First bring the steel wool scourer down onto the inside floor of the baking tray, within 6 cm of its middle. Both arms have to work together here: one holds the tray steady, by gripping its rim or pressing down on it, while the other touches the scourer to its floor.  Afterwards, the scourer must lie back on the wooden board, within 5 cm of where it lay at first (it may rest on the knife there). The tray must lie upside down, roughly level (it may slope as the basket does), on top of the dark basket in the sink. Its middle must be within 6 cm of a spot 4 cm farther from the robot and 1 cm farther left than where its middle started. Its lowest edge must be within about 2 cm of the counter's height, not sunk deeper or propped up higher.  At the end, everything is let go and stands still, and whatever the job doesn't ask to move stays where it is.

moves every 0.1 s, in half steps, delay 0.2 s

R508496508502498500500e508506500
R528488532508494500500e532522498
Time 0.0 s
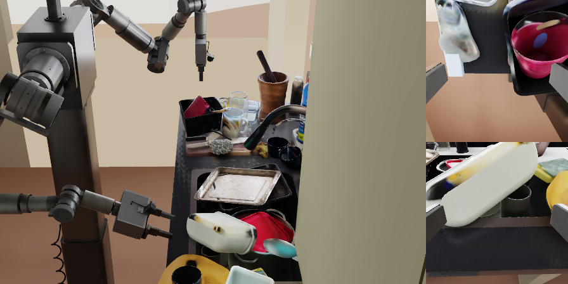C529 R473757588592538499499500400080e323731578 L491727800500600499502499400081e447706835

R551472563516488500500e562542495
R567450591520480500500e592556491
R573428613520472500500e618560489
R569412629518464498500e636556489
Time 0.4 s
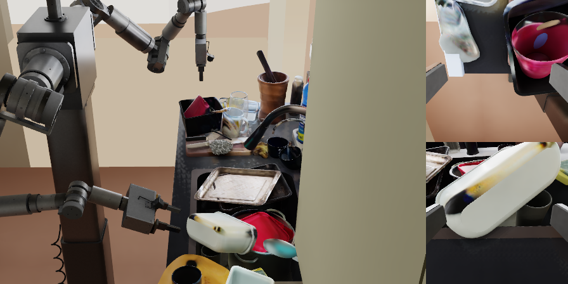C529 R480755597591540508506508400080e332736577 L491727800500600499502499400081e447706835

R553402633514460496500e644546487
R533400626508458498500e646534487
R515408612502460498500e640520489
R505418590500466494500e620510491
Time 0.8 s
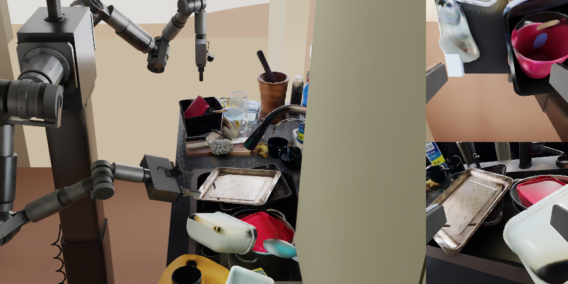C529 R490739624584540538532521407080e358747575 L491727800500600499502499400081e447706835

R497440564498472496500e592502493
R496464536496482498500e558498497
R502482514498494496500e524500500
R502494506
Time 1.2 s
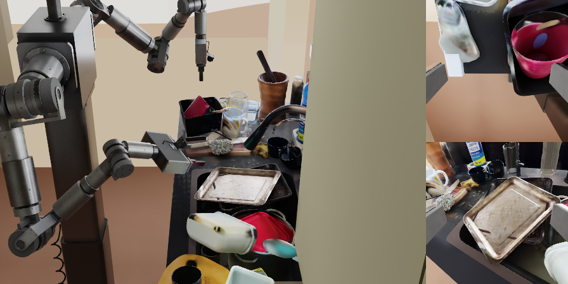C529 R490725640573540556552520417080e380749573 L491727800500600499502499400081e447706835

R500500506
R502498504
hold
hold
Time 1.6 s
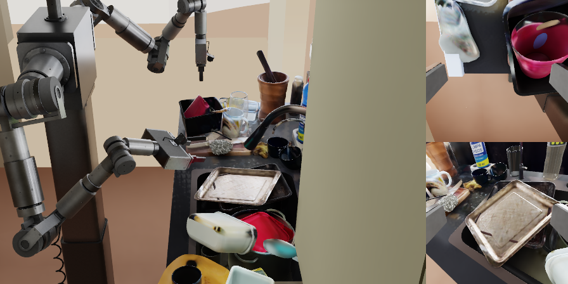C529 R490724641573539556554519418080e384749573 L491727800500600499502499400081e447706835

hold
R510510496502502504500e508502506
R540534484502512516500e530504522
R574564473502522532500e562504543
R592582471506528542500e587500561
R596592477507534550500e601494575
R586598491505536558500e613482585
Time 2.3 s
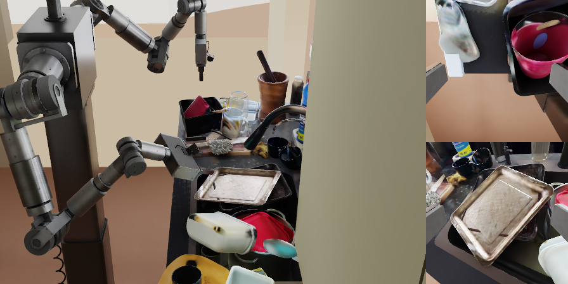C529 R501735636571552548539528412080e392749579 L491727800500600499502499400081e447706835

R566586511503534560500e619470589
R544568526501532560500e613458589
R522550534497528556500e601452583
R508526540496522546500e581452571
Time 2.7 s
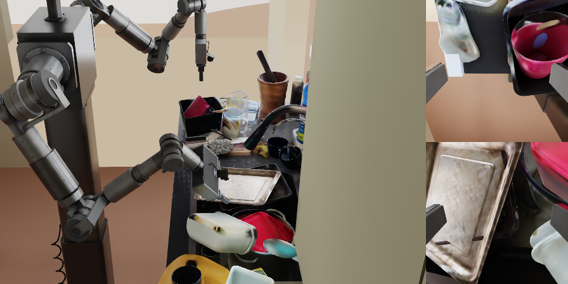C529 R516758633552580531496539408080e414745596 L491727800500600499502499400081e447706835

R500510534496518534500e559460553
R498500524496510518500e534474532
R500498512e512490512
R502498504
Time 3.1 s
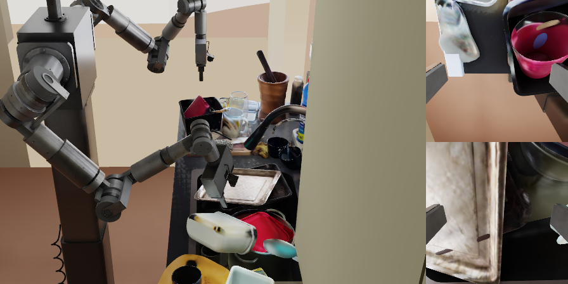C529 R516764639528594522469530410080e429737608 L491727800500600499502499400081e447706835

hold
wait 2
L502502494e502502494
L506512478504500498500e506508480
L510522456508502494500e510518462
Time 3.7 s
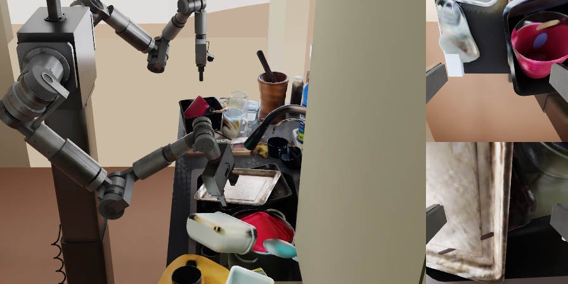C529 R516764640527594521468529410080e430736610 L491727800500600499502499400081e447707834

L515528432510504490500e513524442
L515530410512506486500e515530426
L515526390512508480500e513532410
L511516372508508476500e511532400
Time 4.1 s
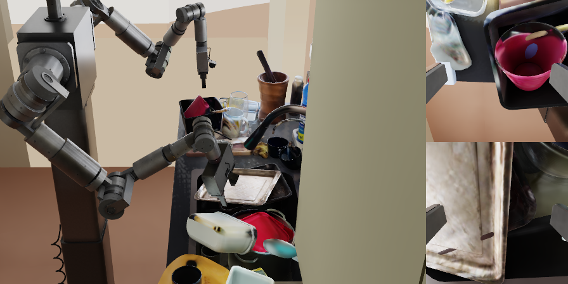C529 R516764640527594521468529410080e430736610 L494731790507600506502506400081e449710825

L505504358504510472500e505530390
L500492350500512468500e501528386
L492478344494510468500e495522386
L484464348490510468500e491514390
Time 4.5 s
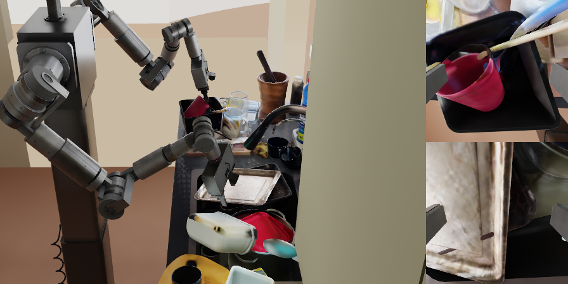C529 R516764640527594521468529410080e430736610 L497733764527595512500513401081e451716804

L477454360488510468500e487510398
L473450376486508470500e485506410
L473452398486508476500e485502426
L477462426488506484500e489500446
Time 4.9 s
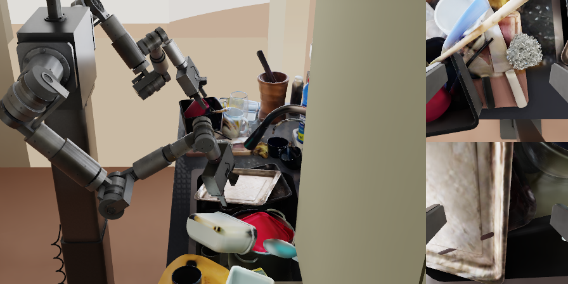C529 R516764640527594521468529410080e430736610 L495725735551586504497506400081e450720783

L484476456492504490500e492500468
L494492484e496500488
L498498496
hold
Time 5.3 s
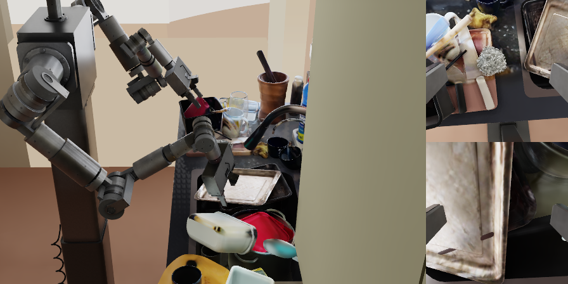C529 R516764640527594521468529410080e430736610 L491718721560580496494500400081e448720772

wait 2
L506512500500496500500e496506504
L520540498498490498500e482524514
L536578500496486496500e464546528
L544612506496482496500e448560539
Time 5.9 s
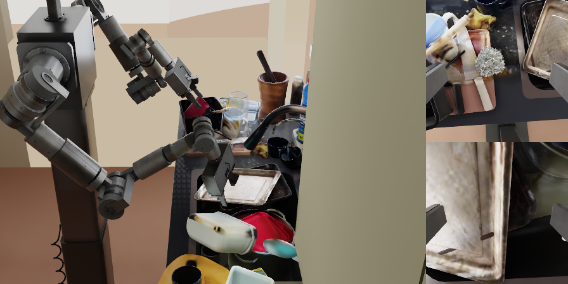C529 R516764640527594521468529410080e430736610 L492720720561579496496499400081e446721773

L542632516500482494500e438564545
L534640522506488492500e434562545
L522634524508492492500e436554543
L508610522506496494500e446540535
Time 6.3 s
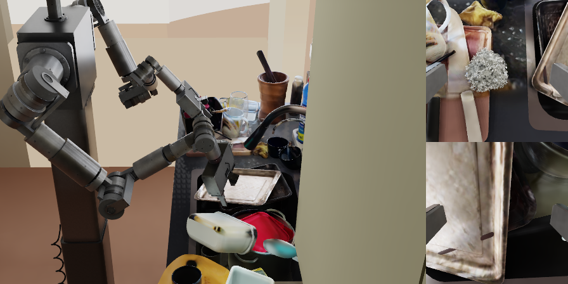C529 R516764640527594521468529410080e430736610 L502742721567575501507496400081e436732780

L500570516e464524522
L496532510e486510508
L498508502
hold
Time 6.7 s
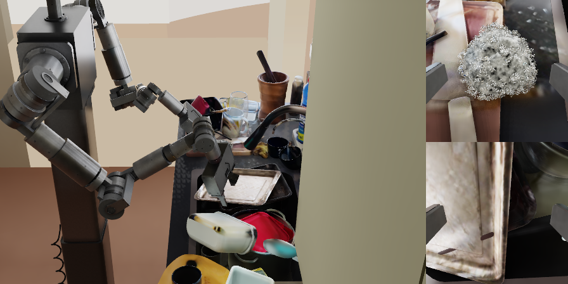C529 R516764640527594521468529410080e430736610 L505761724569572506509499400081e427740787

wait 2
R502504500500500500495 L506506500
R502510500500500500495 L512510502
R502512500500500500494 L516512502e472514480
R502510500500500500494 L516512502e460520470
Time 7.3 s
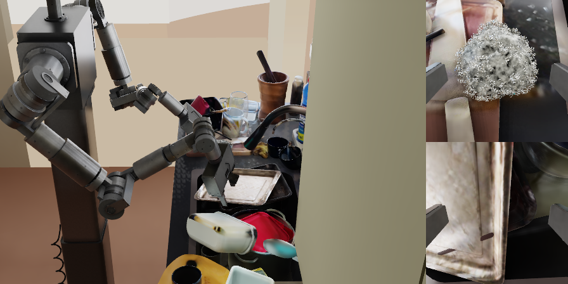C529 R517765640527594521468529410076e430736610 L505762724569572505509499400081e426740787

R502510500500500500494 L506516498
R500512500500500502494 L508514500
R502514500500500502494 L510510502e476510480
R504514502500500500494 L510510502e470512476
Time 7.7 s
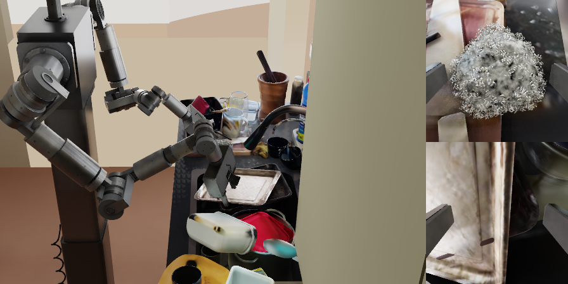C529 R517767640527594521468529410067e430736610 L508764724569572506509499400081e421742784

R502514502500500500494 L506514498
R502516502500500500494 L508512500
R502518504500500500494 L508510502
R502516504500500500494 L508510502e486504488
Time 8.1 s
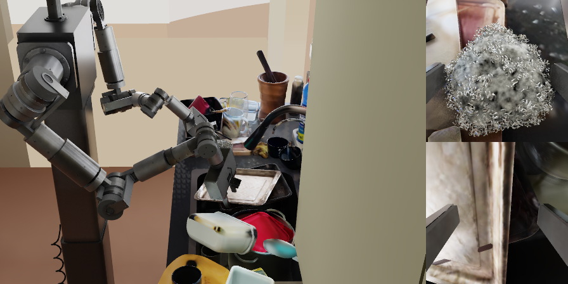C529 R518769640527594521468529410058e430736610 L511766725569572506509499400081e418744781

R504516504500500500494 L510510502e486504484
R504516504500498500494 L508514500
R500510502500498502494 L504506500502500500495
R498504500500500502494 L500500500502498500495
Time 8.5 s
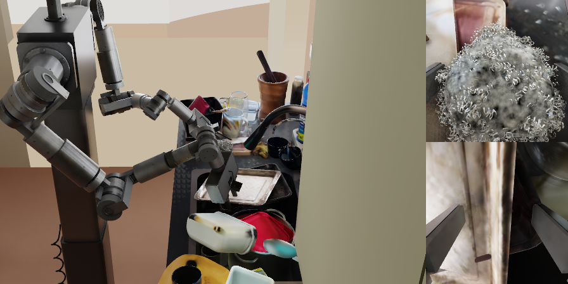C529 R519773640528594521468529410050e429737610 L513768725570572506509499400081e417744780

R500500502500500500494 L500502498500500500494
R500500500500500500494 L500502500498500500494
R500500500500500500494 L500500502500500500494
R500500500500500500494 L500500500500500500494
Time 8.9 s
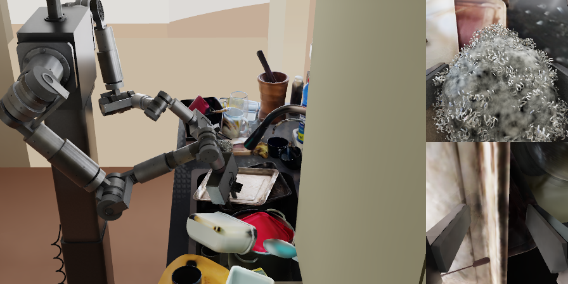C529 R519774641527594521468529410041e429737610 L514768725570571506509500400074e417744779

R500500500500500500494 L500502500500500500494
R500500500500500500494 L500500500500500500494
R500500500500500500494 L500500500500500500494
R500500500500500500494 L500500500500500500494
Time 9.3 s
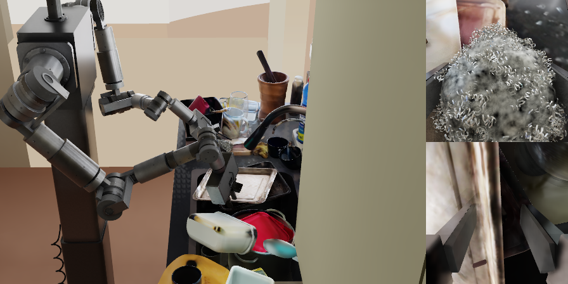C529 R519774641527594521468529410032e429737610 L514768725570571506509500400068e417744779

R500500500500500500494 L500500500500500500495
R500500500500500500494 L500500500500500500507
R500500500500500500494
R500500500500500500494
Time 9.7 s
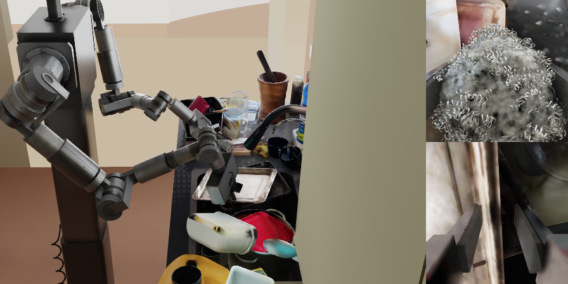C529 R519774641527594521468529410023e429737610 L514768725570571506509500400067e417744779

R500500500500500500494
R500500500500500500494
R500500500500500500494
R500500500500500500495
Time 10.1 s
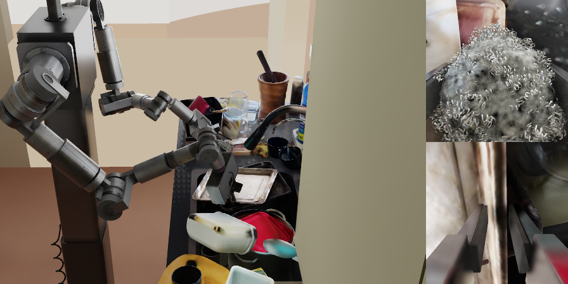C529 R519773641527594521468529410014e429737610 L514768725570571506509500400067e417744779

R500500500500500500495
R500500500500500500495
R500500500500500500507 L500490500
L500482500
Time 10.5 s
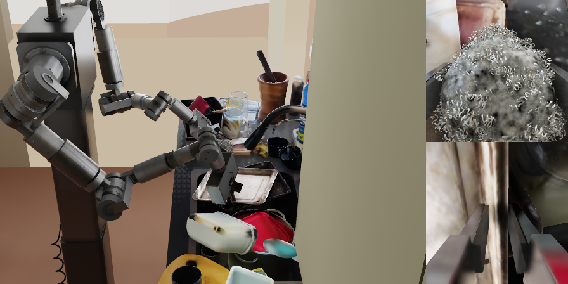C529 R519773641527594521468529410013e429737610 L514768725570571506509500400067e417744779

L500486500
L502486500
L502484500
L500484498
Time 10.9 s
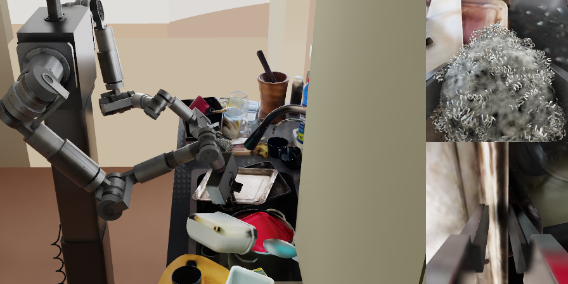C529 R519773641527594521468529410013e429737610 L513767726569572507510500400067e417744779

L500486498
L500488498
L500488498
L500488498
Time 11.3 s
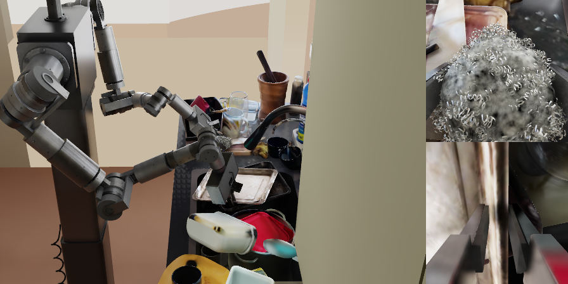C529 R519773641527594521468529410013e429737610 L513764726569572507510500401067e418743778

L500490498
L498490498
L498492496
L498494496
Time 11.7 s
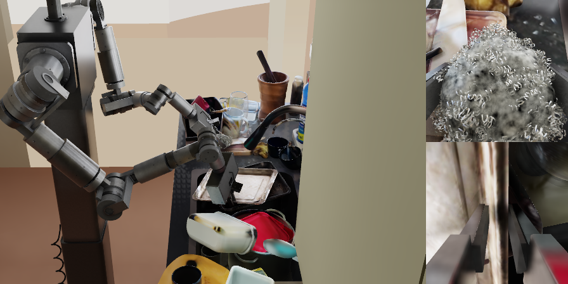C529 R519773641527594521468529410013e429737610 L513762726569572507510500401067e418743778

L498494498
L498494498
L500494498
L500494498
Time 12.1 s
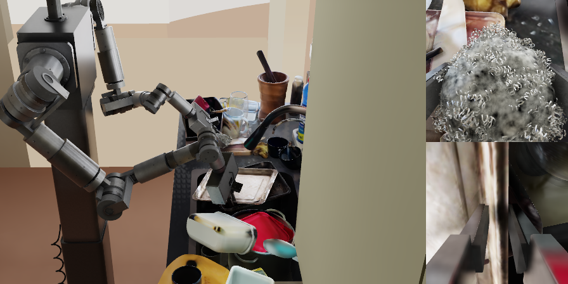C529 R519773641527594521468529410013e429737610 L512761725569572507510500401067e419743777

L498496496
L498496496
L498494498
L498494498
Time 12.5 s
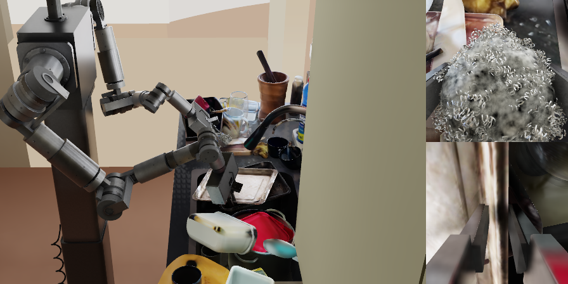C529 R519773641527594521468529410013e429737610 L512760724569572507510500401067e419743776

L500496498
L500496498
L498494498
L498494496
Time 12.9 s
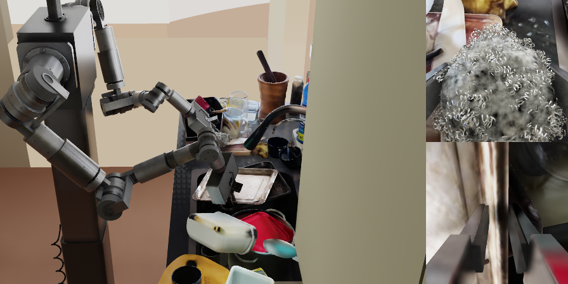C529 R519773641527594521468529410013e429737610 L512760724569572507510500401067e419743776

L500496498
hold
hold
hold
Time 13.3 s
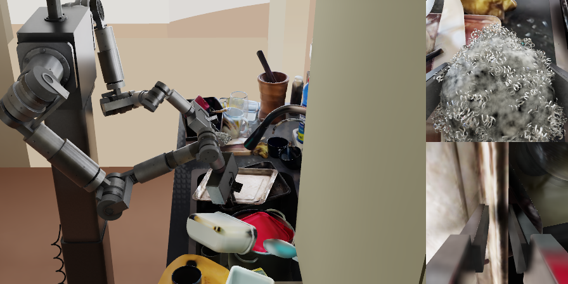C529 R519773641527594521468529410013e429737610 L511759724569572507510500400067e419742775

hold
L504500490500504500500e502498500
L514502462502516498500e512494500
L525502430504532494500e522490502
L531502404506544492500e532484504
L531506388506552492500e540478504
L529506380506556490500e544476506
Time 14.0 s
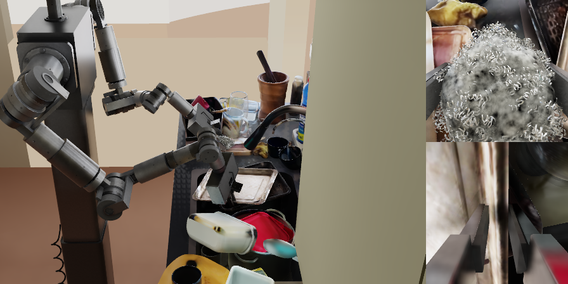C529 R519773641527594521468529410013e429737610 L515759711571570495492501400067e422741775

L523506384506554488500e544474506
L517506394504550488500e542472504
L511506410502544490500e538474506
L507504432502536490500e534476506
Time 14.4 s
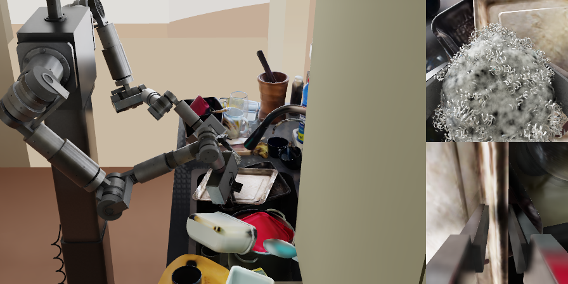C529 R519773641527594521468529410013e429737610 L520760685568565467451507413067e431736776

L506500452502526492500e526482504
L504500474502514496500e516488500
L502498490e506496500
hold
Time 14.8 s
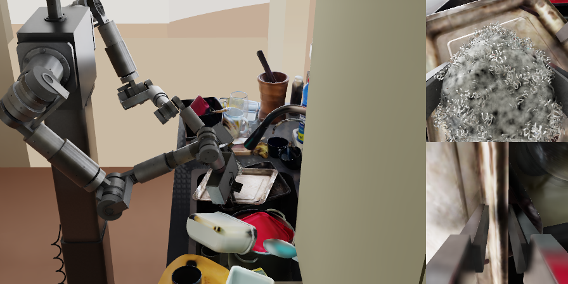C529 R519773641527594521468529410013e429737610 L521761671562562452432511427067e437731777

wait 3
L502512500
L504522500
L504526502e466522482
L504524500e460526476
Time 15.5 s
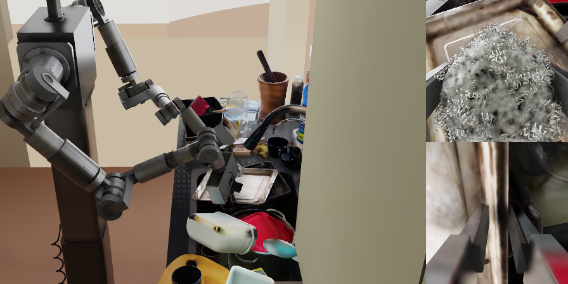C529 R519773641527594521468529410013e429737610 L522762670562561451431512428067e437731777

L498518496
L498514498
L502516500
L502516500e478512488
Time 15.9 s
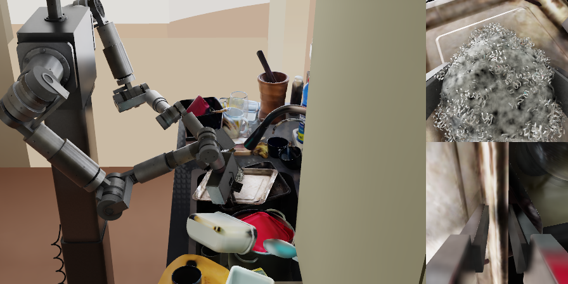C529 R519773641527594521468529410013e429737610 L522766670562561451431513429067e432734774

L502514500e476512486
L498514498
L500510500
L502510500
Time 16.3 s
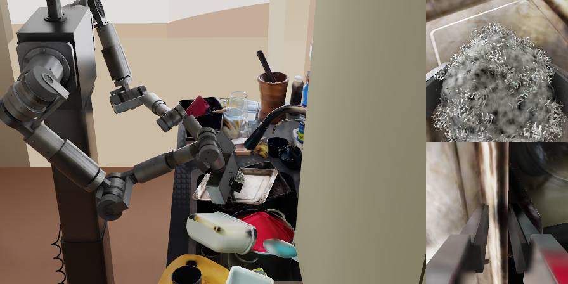C529 R519773641527594521468529410013e429737610 L523769670562561451431513429067e429736772

L502510500
L502508500
L504504498
L506502498
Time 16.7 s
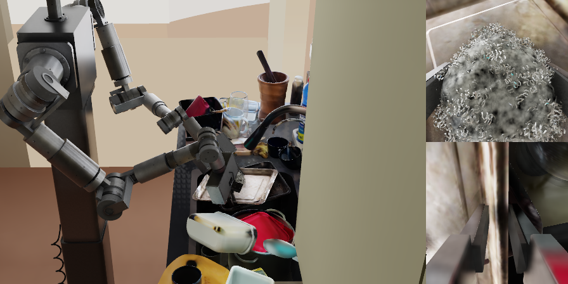C529 R519773641527594521468529410013e429737610 L523770669562561451431512429067e429736772

L506500498
L506500500e496500492
L506502500e496502494
L504502498
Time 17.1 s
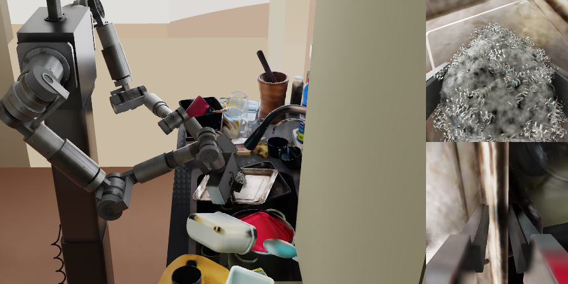C529 R519773641527594521468529410013e429737610 L524770669562561451431512429067e430735771

hold
L504502500
L504500500
L504500500
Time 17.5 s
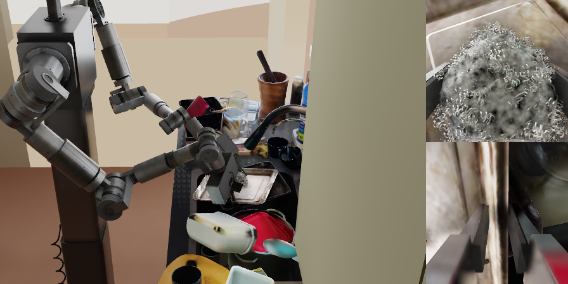C529 R519773641527594521468529410013e429737610 L525770669562561450431512429067e430735770

L504502500
L504500498
L504500498
L504500500
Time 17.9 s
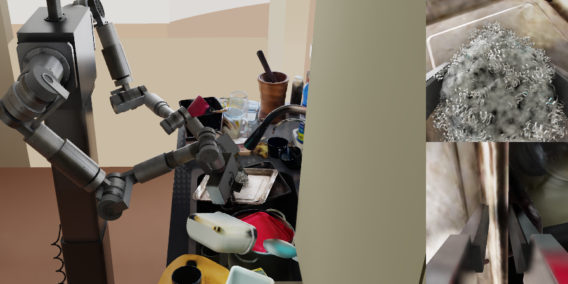C529 R519773641527594521468529410013e429737610 L526770668562561451431512429067e430734770

L504500500
L504502500
hold
hold
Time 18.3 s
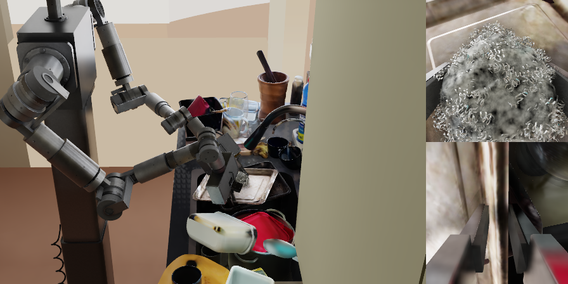C529 R519773641527594521468529410013e429737610 L527770668562561451431512429067e431734769

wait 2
L498490500
L494478500
L494474500
L494474500
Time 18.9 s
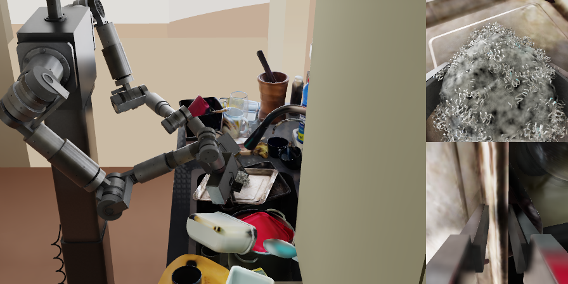C529 R519773641527594521468529410013e429737610 L527770669562562451431512428067e431734769

L494474500
L494474500
L494474500
L492474500
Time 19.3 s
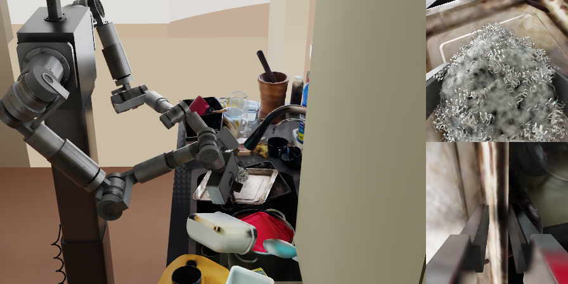C529 R519773641527594521468529410013e429737610 L525765669562562452432512428067e431734770

L496484500
L500494498
hold
hold
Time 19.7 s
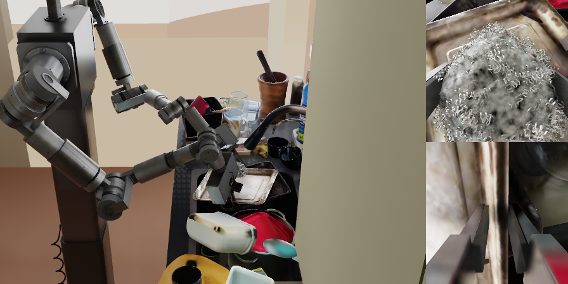C529 R519773641527594521468529410013e429737610 L524761669562562451432512428067e431734770

L498498508500496500500e494504502
L496496530498484504500e480514498
L491492562498470508500e462524492
L485492596498456510500e444530487
L479492622494442512500e434534485
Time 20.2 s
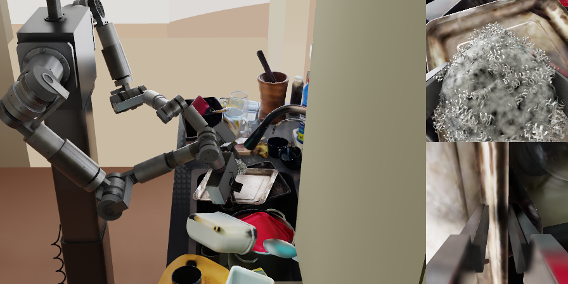C529 R519773641527594521468529410013e429737610 L524760675565563457438512422067e429735769

L469494644492434514500e428532483
L456496654492434512500e428528483
L449502643492438512500e434524487
L451506616492450510500e448516489
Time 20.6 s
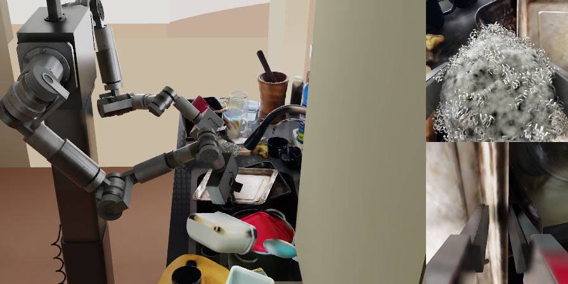C529 R519773641527594521468529410013e429737610 L519758704573568487478505403067e416741766

L467504568494470506500e468510494
L486504524498490502500e486504496
hold
hold
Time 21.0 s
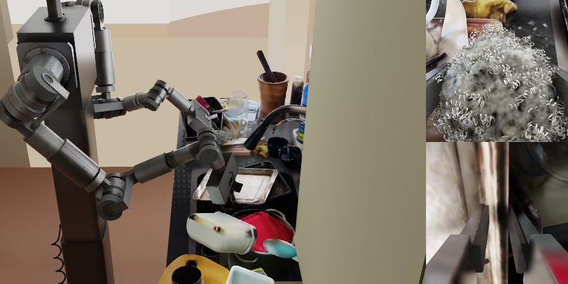C529 R519773641527594521468529410013e429737610 L512758725570571506509500400067e407744765

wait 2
L504508504
L508516508
L508520510e530502544
L506522510e537502554
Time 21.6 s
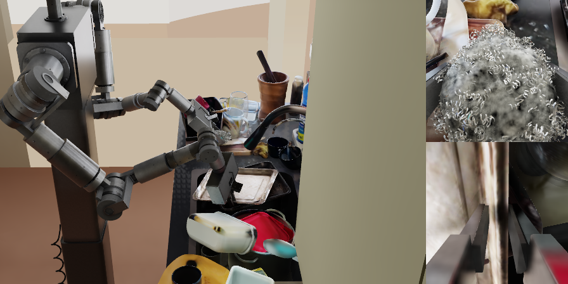C529 R519773641527594521468529410013e429737610 L512759725570571506509500400067e407745766

L510518512
L506522508
L502524504e514500526
L500522502e516500528
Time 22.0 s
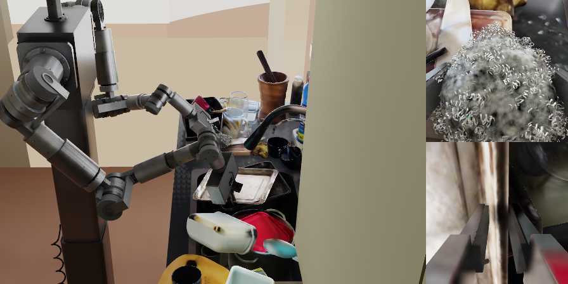C529 R519773641527594521468529410013e429737610 L513764727570571506510499400067e410745773

L502518502
L500518502
L500510502500500502514
L500504500500500502514
